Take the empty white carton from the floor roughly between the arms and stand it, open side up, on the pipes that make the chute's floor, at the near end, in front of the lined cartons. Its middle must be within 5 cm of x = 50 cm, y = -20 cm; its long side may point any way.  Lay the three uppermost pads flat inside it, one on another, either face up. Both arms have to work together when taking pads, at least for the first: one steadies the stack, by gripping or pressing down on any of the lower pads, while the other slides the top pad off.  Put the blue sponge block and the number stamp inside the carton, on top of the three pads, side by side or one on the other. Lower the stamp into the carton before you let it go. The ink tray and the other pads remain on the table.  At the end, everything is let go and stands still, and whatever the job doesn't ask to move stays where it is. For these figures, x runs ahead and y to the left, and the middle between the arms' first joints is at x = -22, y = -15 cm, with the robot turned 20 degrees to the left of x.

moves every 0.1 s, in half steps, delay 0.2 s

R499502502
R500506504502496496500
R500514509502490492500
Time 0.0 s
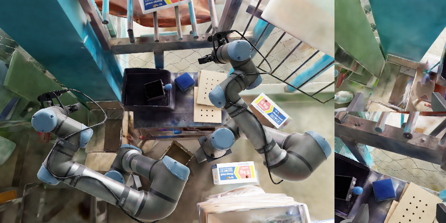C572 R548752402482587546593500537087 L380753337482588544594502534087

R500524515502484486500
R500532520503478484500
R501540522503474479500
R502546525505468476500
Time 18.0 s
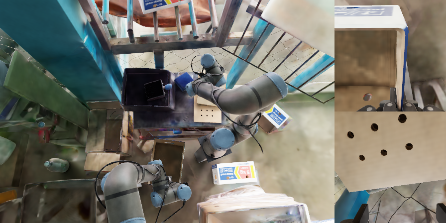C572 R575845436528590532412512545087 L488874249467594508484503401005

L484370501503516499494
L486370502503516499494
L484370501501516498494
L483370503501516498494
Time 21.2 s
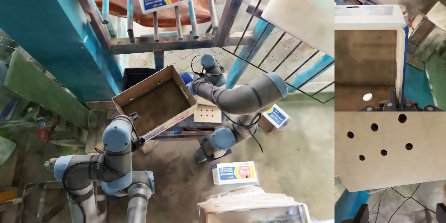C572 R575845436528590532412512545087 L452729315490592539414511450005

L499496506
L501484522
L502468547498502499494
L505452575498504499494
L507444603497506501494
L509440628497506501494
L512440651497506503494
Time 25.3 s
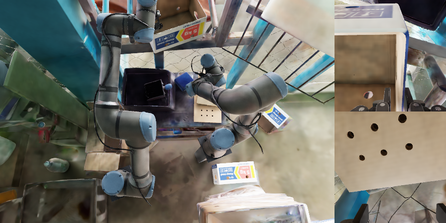C572 R575845436528590532412512545087 L471745446491594533406503465019

hold
hold
hold
hold
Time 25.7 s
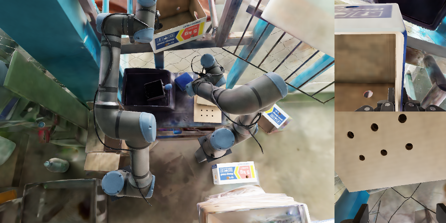C572 R575845436528590532412512545087 L471744446491594533406503465010

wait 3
L500500500500500500514
L500500500500500500514
L500500500500500500514
hold
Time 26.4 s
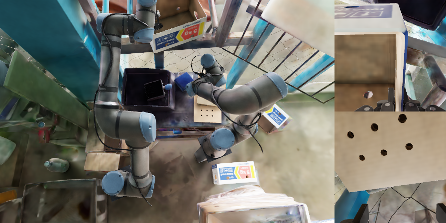C572 R575845436528590532412512545087 L471745446491594533406503465016

hold
hold
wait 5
L501496498500500500521
L501494498500500500521
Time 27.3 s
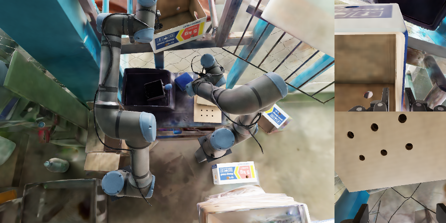C572 R575845436528590532412512545087 L471745446491594533406503465024

L502464492507500499520
L503436488512500497508
L503416484517500497500
L503418484515500496500
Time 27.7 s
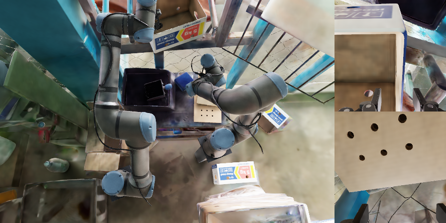C572 R575845436528590532412512545087 L471742445491593535406504465045

L501446489510500498500
L501472494
L498494499
hold
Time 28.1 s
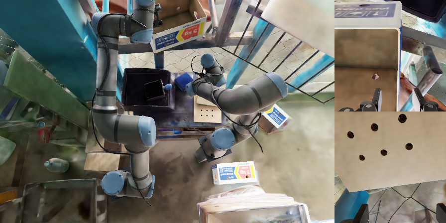C572 R575845436528590532412512545087 L472730443493591542406508466044

hold
L498498499
L495498496503498497500
L489498490504496495500
L484500486503492493500
L480500482504490491500
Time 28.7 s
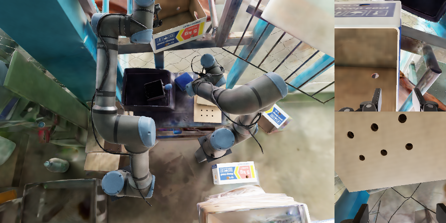C572 R575845436528590532412512545087 L471730443493590543407509465044

L476504476505490489500
L471508467506488487500
L469512462507486485500
L468516454508484484500
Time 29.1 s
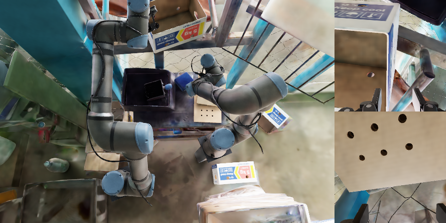C572 R575845436528590532412512545087 L467731439496589545410516460044

L468522445510484483500
L466528436510484483500
L467538428511484481500
L468544421509482480500
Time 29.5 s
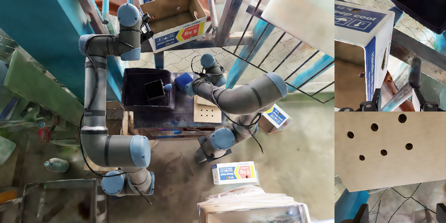C572 R575845436528590532412512545087 L462734430500587549416527453044

L472552414510482478500
L472558408512482479500
L477568401512482479500
L482576397512482479500
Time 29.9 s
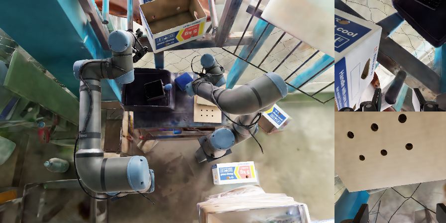C572 R575845436528590532412512545087 L456743416505583555426540446044

L487582395509484480500
L491586392511484481500
L496588395511484481500
L501592394511486481500
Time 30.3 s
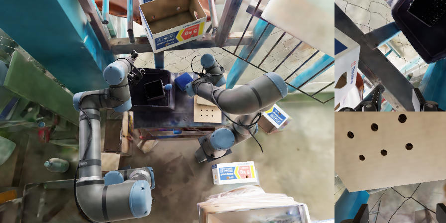C572 R575845436528590532412512545087 L453757397509578562438553442044

L505592399508488482500
L508592402508488482500
L509590409509488485500
L510586416509490485500
